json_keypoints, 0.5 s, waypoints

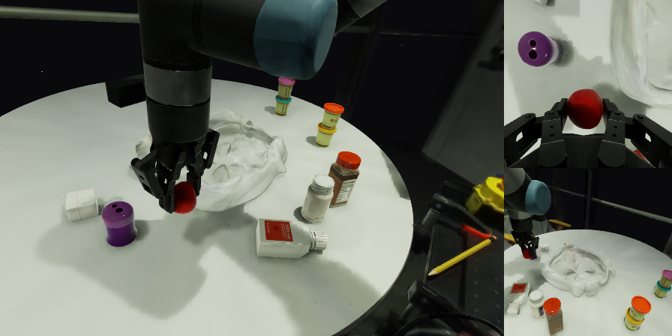R 555 225 91, 0 0 -100, 0 -100 0, 40. Camera 299 457 383, 42 -70 -57, -80 -58 12
{"arm": {"points": [554.5, 225.2, 210.9, 554.7, 255.5, 90.9, 554.6, 195.1, 90.9]}}

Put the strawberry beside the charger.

{"arm": {"points": [540.2, 310.3, 165.8, 539.7, 320.5, 45.8, 539.7, 300.1, 45.8]}}
